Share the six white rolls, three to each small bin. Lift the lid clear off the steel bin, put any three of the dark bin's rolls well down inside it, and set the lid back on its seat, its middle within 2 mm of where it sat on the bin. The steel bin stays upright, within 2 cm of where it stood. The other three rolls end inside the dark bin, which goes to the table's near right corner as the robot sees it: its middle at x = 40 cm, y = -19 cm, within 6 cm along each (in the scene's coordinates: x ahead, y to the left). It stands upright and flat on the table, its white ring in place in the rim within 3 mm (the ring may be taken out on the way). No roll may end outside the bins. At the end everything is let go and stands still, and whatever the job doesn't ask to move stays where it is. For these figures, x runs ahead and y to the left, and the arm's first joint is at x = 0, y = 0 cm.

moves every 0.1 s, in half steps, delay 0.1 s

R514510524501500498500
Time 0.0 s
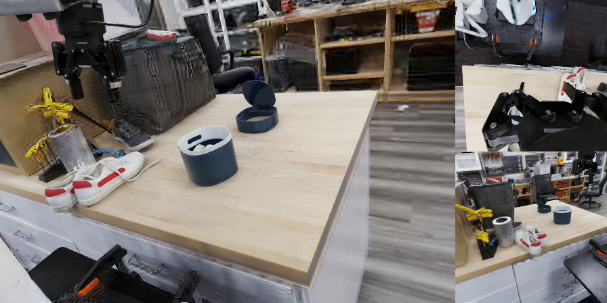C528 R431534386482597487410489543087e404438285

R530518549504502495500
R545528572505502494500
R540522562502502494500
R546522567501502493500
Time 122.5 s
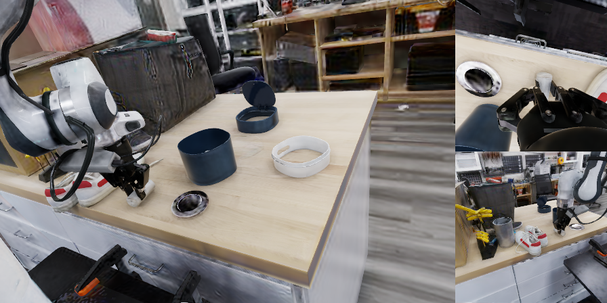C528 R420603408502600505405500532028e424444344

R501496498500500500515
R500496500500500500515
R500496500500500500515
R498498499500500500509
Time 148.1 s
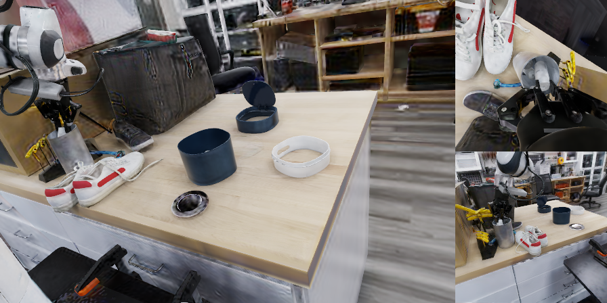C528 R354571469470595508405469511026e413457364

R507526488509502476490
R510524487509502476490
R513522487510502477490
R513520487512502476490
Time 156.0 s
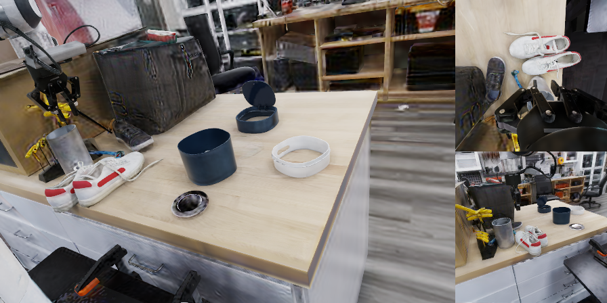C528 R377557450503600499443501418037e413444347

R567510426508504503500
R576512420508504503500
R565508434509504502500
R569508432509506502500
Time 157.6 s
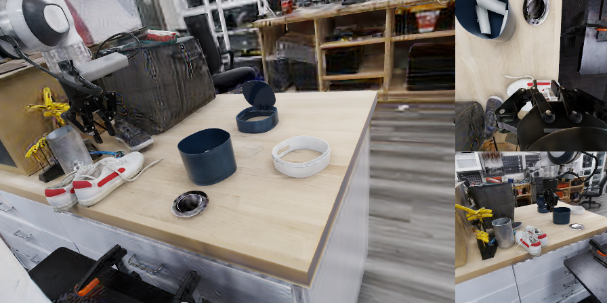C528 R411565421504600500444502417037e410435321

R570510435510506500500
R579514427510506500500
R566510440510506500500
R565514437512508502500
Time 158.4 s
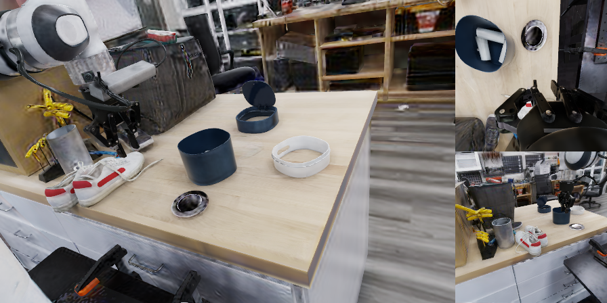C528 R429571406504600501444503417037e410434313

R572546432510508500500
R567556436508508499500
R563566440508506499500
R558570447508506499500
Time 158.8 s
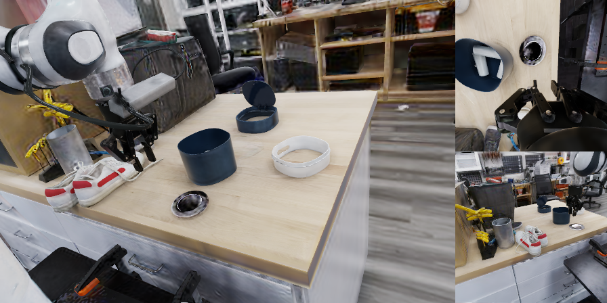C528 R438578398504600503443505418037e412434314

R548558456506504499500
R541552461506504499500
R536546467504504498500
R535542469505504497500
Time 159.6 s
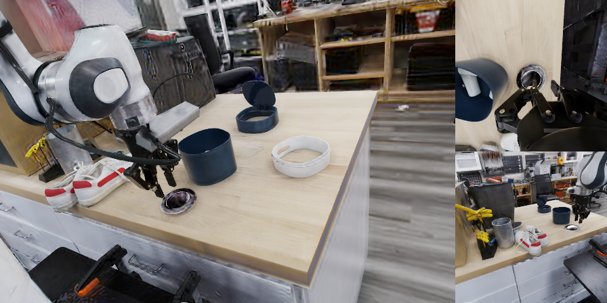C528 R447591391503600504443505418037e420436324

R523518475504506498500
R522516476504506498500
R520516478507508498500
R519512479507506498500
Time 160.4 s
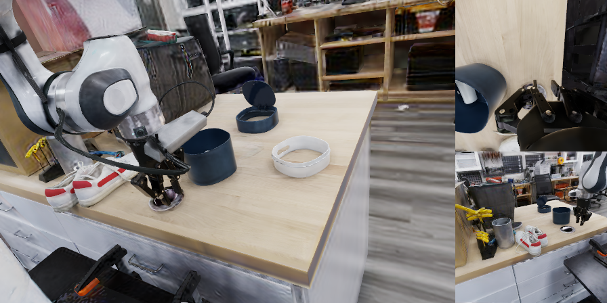C528 R449595390503600503444505417037e424437328

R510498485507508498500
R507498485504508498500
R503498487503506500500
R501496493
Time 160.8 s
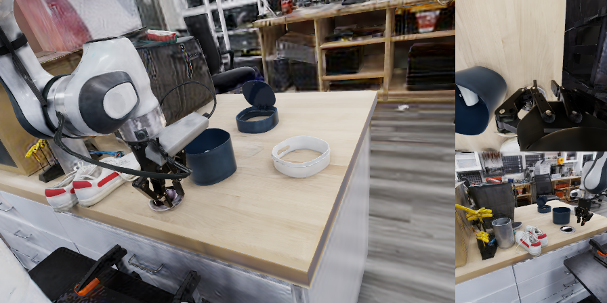C528 R450596388504600505442506419037e424437328

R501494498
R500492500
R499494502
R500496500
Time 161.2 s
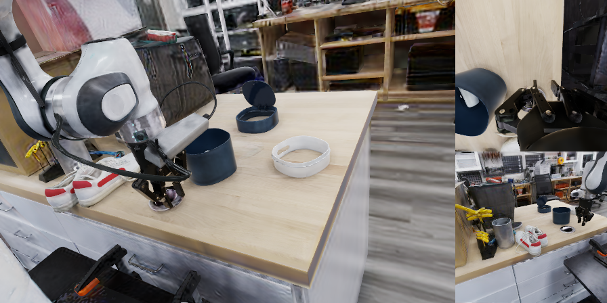C528 R451595388504600506442507419037e424437327

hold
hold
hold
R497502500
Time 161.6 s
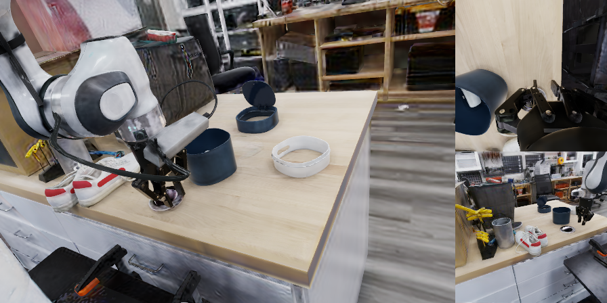C528 R451595387504600506440508420037e423437326

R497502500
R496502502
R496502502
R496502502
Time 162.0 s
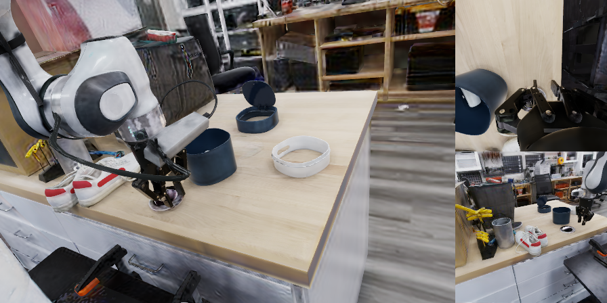C528 R451595387504600506441508420037e423437326

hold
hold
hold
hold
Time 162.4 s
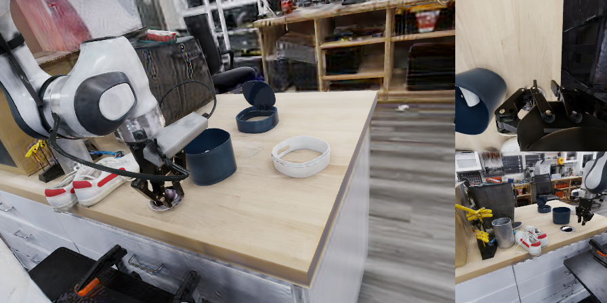C528 R450595387504600506441507419037e423437327

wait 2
R479500514
R456500526
R459500526
R454500529
R458502528
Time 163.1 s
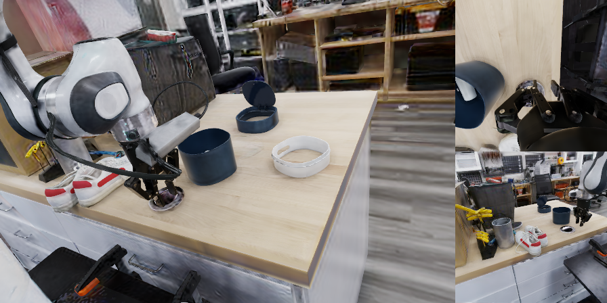C528 R445595390504600506442507419037e422437327

R459502526
R471504520
R475504518
R479506517
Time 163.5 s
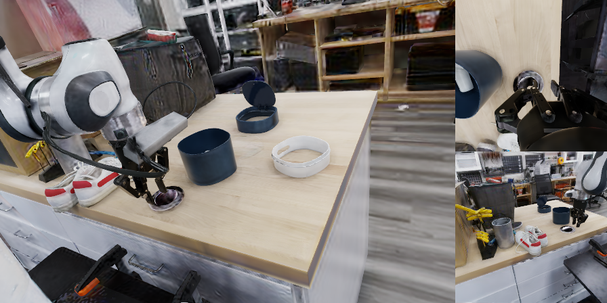C528 R439595393504600506442507419037e421437328

R482506516
R482506516
R482506516
R483504515
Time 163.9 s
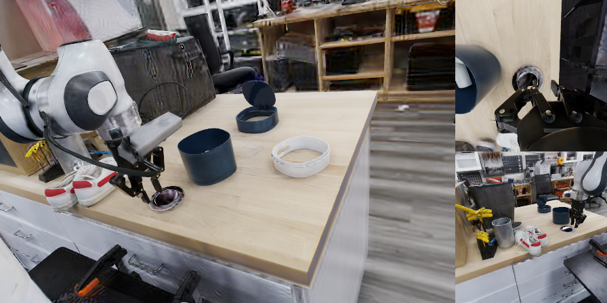C528 R436595394504600506442507419037e420437328

R483504515
R487504513
R491506511
R497506508
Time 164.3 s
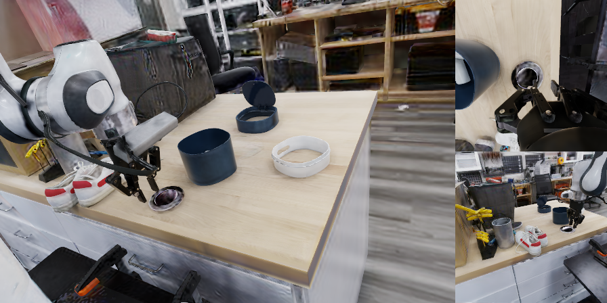C528 R434595396503600506442507419037e420437329

R498506506
R501506506
R501504506
R501504506
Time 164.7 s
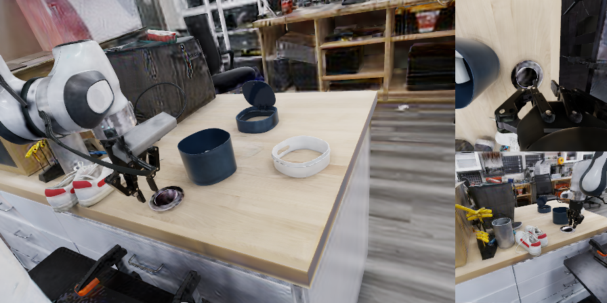C528 R433595396504600506442507419037e420437329

R503504502
R504502501
R504502498
R504500498
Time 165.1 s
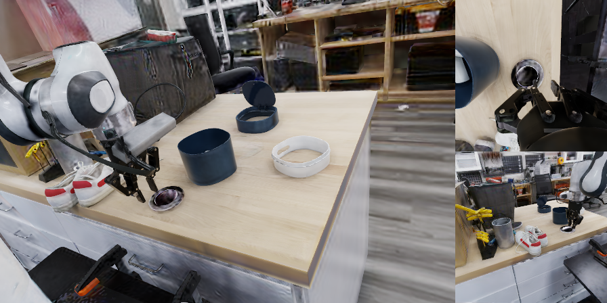C528 R433595397504600506441507419037e420438330

R504498498
R504498498
R504498498
hold
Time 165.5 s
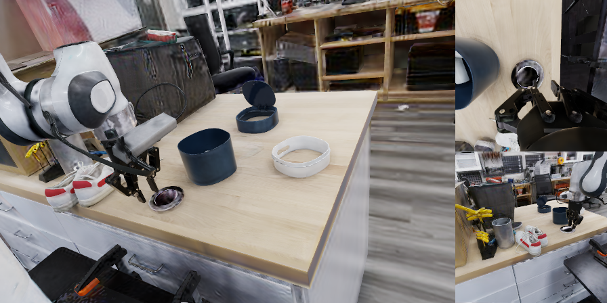C528 R433596397504600506441507419037e421438330

hold
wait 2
R502516501
R503528502500502500500
R502532504
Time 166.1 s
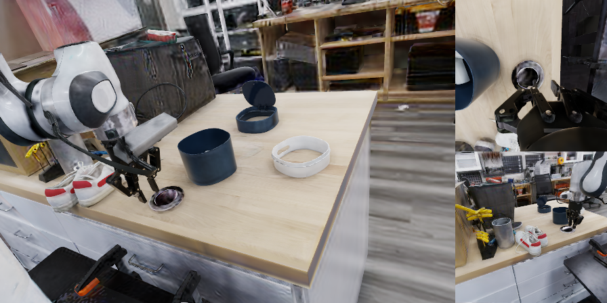C528 R434596396504600505442507419037e421438331

R497538510
R493538515
R489536517
R488534516
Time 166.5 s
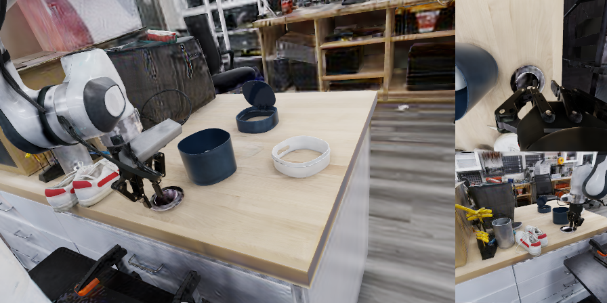C528 R436600395505600504441506420037e424440335

R489530514
R489524514
R490524513
R490524513
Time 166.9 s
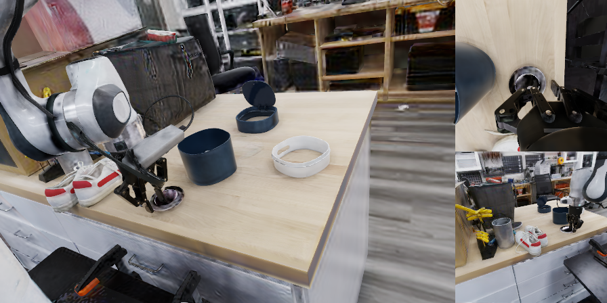C528 R436603396505600504441506420037e425442339

R488520511
R488516511
R487510513
R488508511
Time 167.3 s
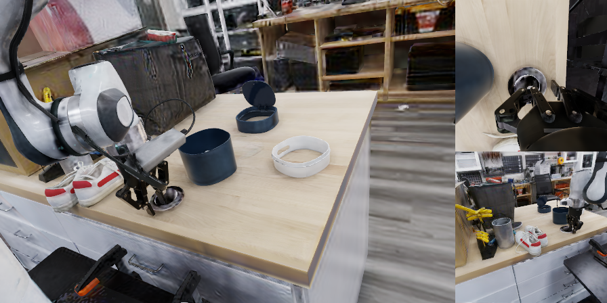C528 R436605396505600504441506420037e426443342

R488506511
R488506511
R489506507
R492506504
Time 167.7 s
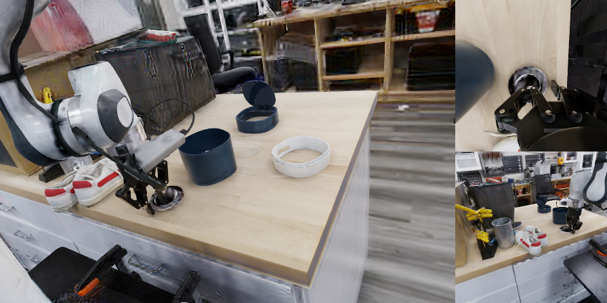C528 R435605397504600505440507420037e425443342

R494506501
R497506498
R497506498
R498504496
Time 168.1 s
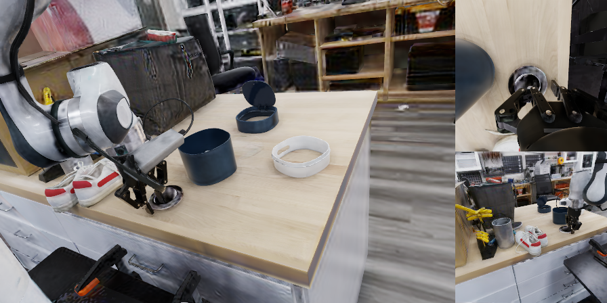C528 R434605398504600506440507420037e425443343

R498504496
R498504496
R498504496
R498504496
R498504496
R498504496
R498504496500500500463
R498504496500500500463
R498506496498500499465
R498506493497500500475
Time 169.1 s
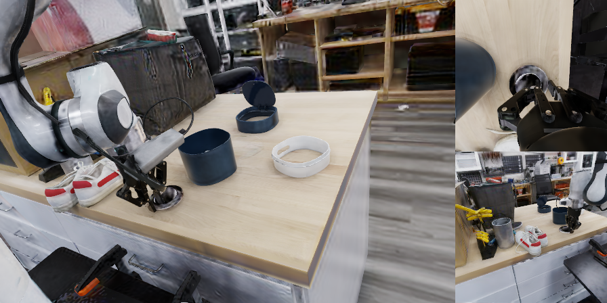C528 R435605398504600507440508420022e425443343

R498506493497502500480
R498506493497502500480
R498506493497502500480
R499506492
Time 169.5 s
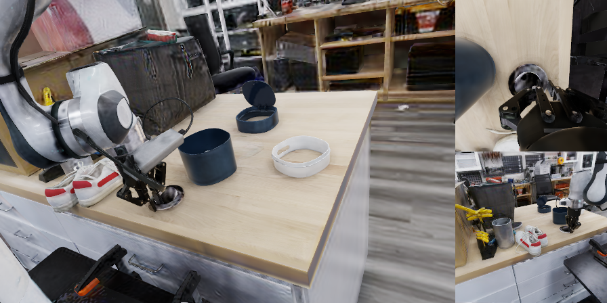C528 R434605398504600507440508420019e425443343

R499506492
R499506492
R499506492
R498480493
R498456493
R485412503
R477368513
R474332520
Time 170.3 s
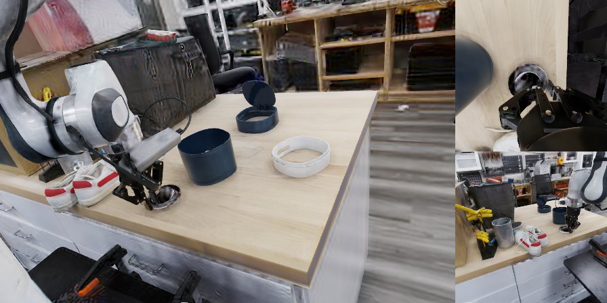C528 R432603399502600505439506421019e424442339

R485356509502496494490
R483350505502496494490
R475358506
R460354512
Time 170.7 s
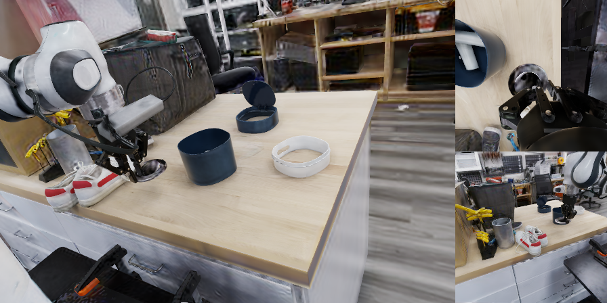C528 R427585404504600505439507421019e414436323

R439360528
R424370537503496500490
R418400542
R416424541503498500490
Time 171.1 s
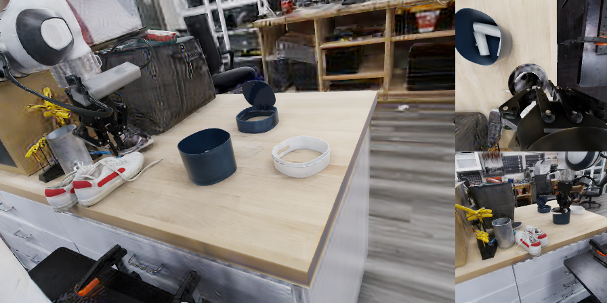C528 R419568409505600506441508420019e408434310

R422446537
R423462539
R422472543500500500490
R420480549
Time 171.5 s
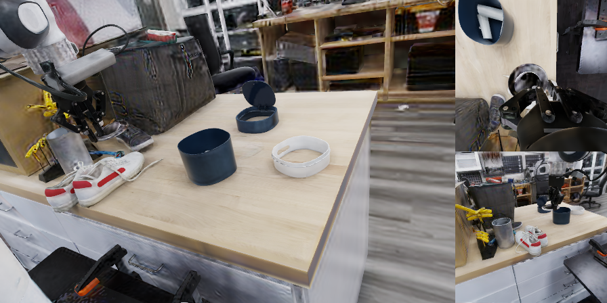C528 R407561416506599509442510419019e406434310

R442484538
R440486539498498499490
R441484542
R430482549500498497490
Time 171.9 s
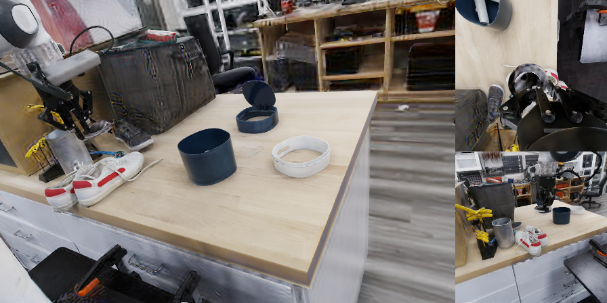C528 R397561423505599510442511419019e407435316

R443482539
R439482541500498497490
R438482543
R430482549499498494490
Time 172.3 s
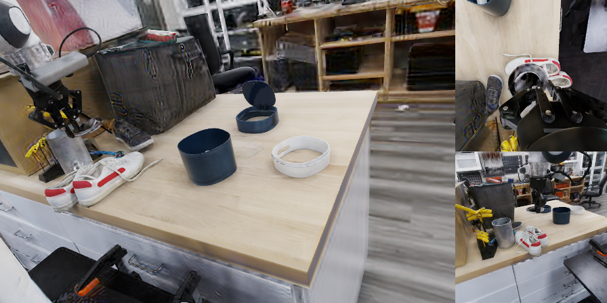C528 R387561429505599511443512419019e408436323

R443482539
R441482542
R438482545500500497490
R430480552501498496490
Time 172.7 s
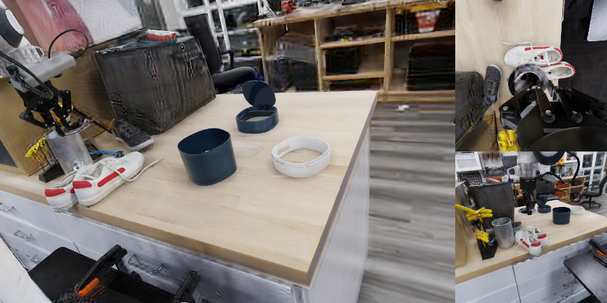C528 R377561436506599512444514418019e409438330

R444480542
R441480542
R437478547498498496490
R429476554499498494490
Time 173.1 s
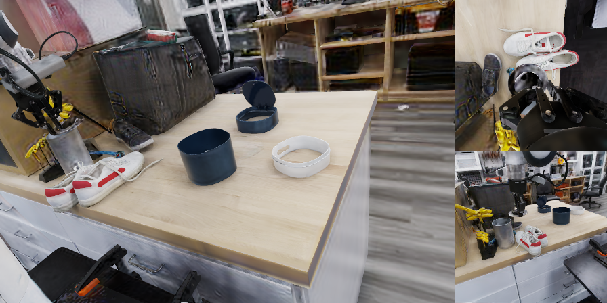C528 R368561442507599514445515418019e409441339

R442476544
R445478543
R452480541501500496490
R456480539
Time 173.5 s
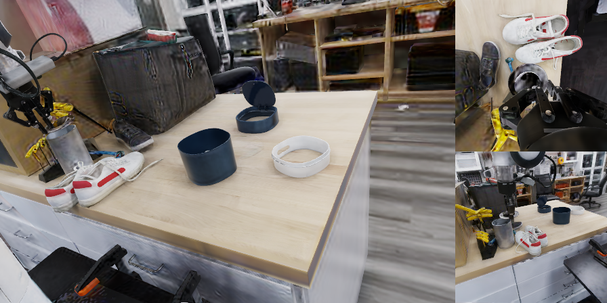C528 R358561448507599514446516417019e408445347

R461480536
R471478530
R484484523
R495488516
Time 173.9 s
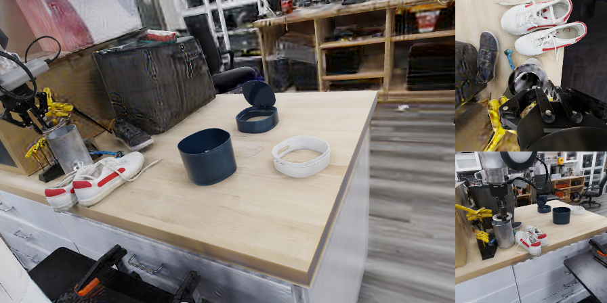C528 R351562453507599514446516417019e407448352

R501490508499498494490
R503490505499498494490
R503490505
R503488505
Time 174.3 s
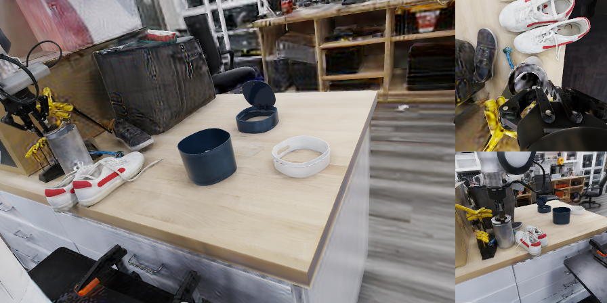C528 R350565454507599514446515417019e406450355

R503486505
R503480505
R505474507
R504470508
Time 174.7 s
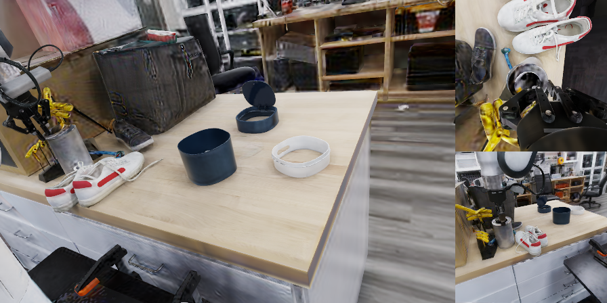C528 R350568454508599513447515417019e406451357

R505468507
R505468507
R503470505
R505472504
R507478498
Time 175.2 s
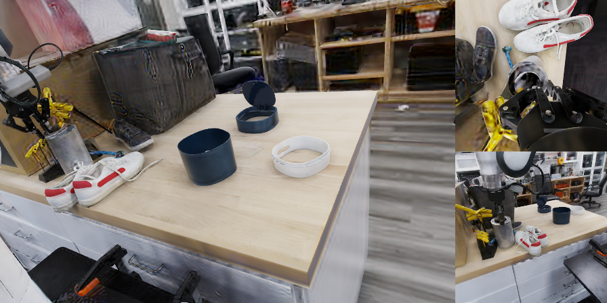C528 R349566455508599514447516417019e406451357

R509484495
R508490493
R505496494
R504502495
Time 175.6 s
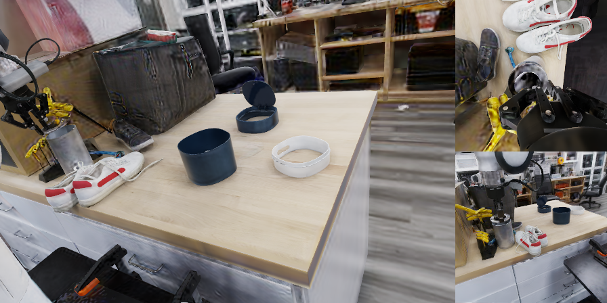C528 R350564455509599515447517417019e406451356

R502504494
R502506494
R501504496
R501504496
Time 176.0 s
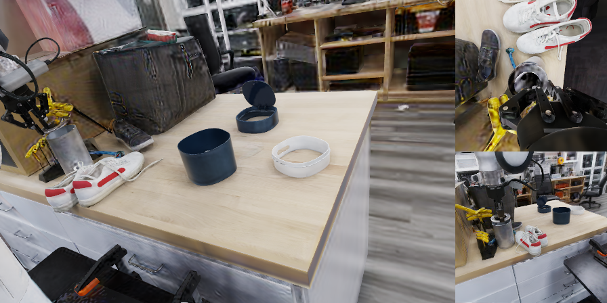C528 R350564455510598514447517417019e406450355

hold
hold
hold
hold
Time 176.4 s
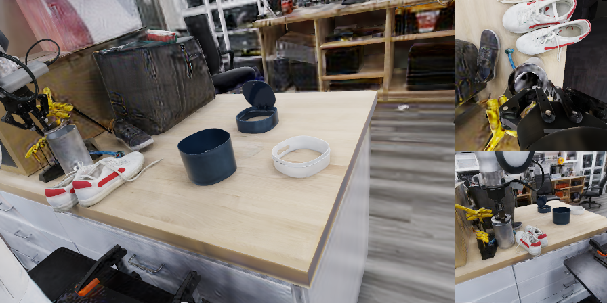C528 R351564455510599514447517417019e406450355

hold
R497504500
R497510500502502501490
R497514500
R498518503
R496522505503504502490
R493522505
R492518507
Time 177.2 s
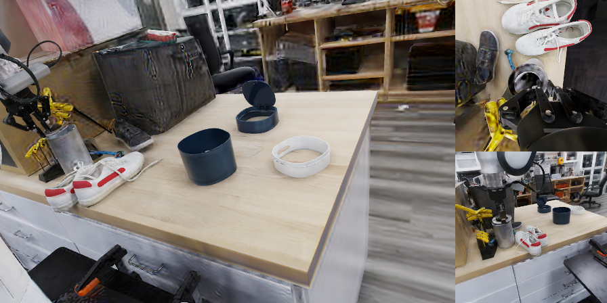C528 R351566454510599514447517417019e406450355

R489514507
R488510508
R488510508
R490510510
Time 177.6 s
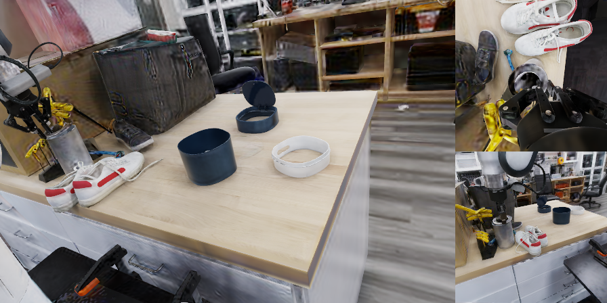C528 R351567454509599514447517417019e406450355

R491510508
R494510508
R497506508
R498502506
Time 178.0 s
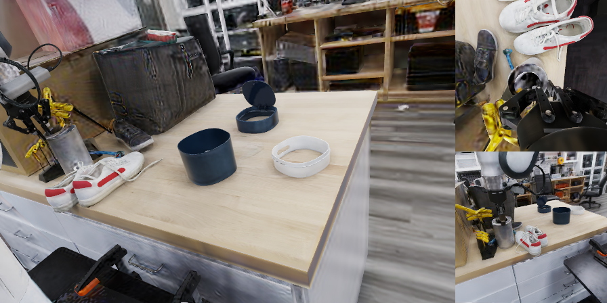C528 R350568454509598515446517418019e405451356

R501498506
R499498504
R499498504
hold
hold
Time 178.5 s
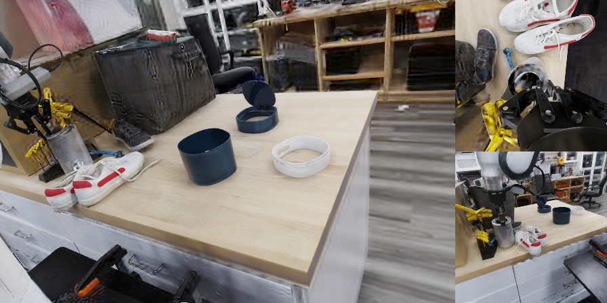C528 R350568455509598515445518418019e405451356

hold
hold
R501498498498500499515
R502498497498500499515
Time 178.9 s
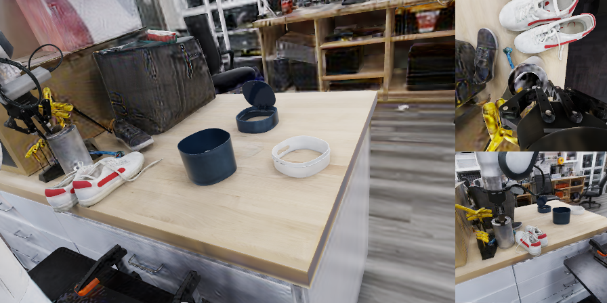C528 R350568455509598515445518418019e405451357

R502500497498500499515
R502500497498500499508
R502500497
hold
